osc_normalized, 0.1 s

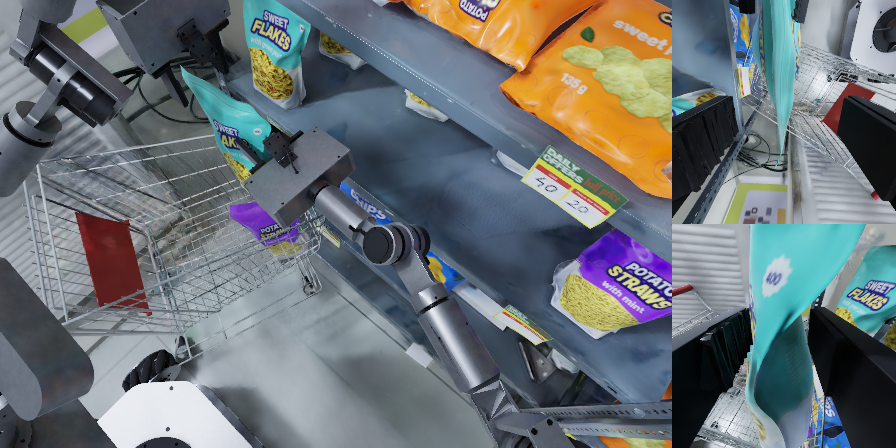R 461 131 233, 12 96 -26, 99 -10 8, 41. L 446 218 319, 0 0 -100, -100 -3 0, 71. Camera 242 -239 809, 30 27 -91, 67 -75 0

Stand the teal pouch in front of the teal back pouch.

[0.000, 0.000, 0.000, 0.000, 0.000, 0.000, 1.00, -0.009, 0.068, 0.055, -0.002, -0.003, 0.003, -0.99]
